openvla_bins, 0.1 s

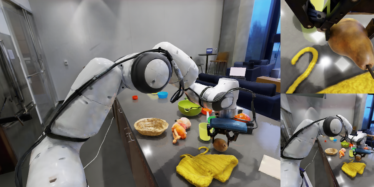R 421 262 722, 8 94 32, 89 8 -46, 63. Camera 552, -7 -94 -32

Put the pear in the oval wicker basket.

128 128 128 128 128 128 66
